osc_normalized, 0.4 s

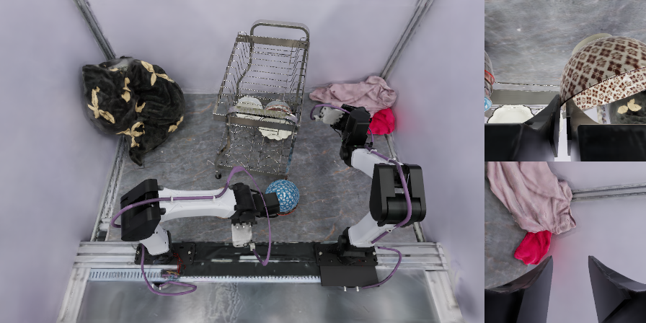R 472 -385 181, 94 -21 -26, 20 -27 94, 40. L 162 46 97, 32 7 -94, -9 99 4, 6. Camera -168 16 955, 49 3 -87, 1 -100 -3

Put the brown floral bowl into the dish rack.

[0.000, 0.000, 0.000, 0.000, 0.000, 0.000, 0.10, 0.123, -0.027, 0.335, -0.745, -0.242, 0.278, 1.00]
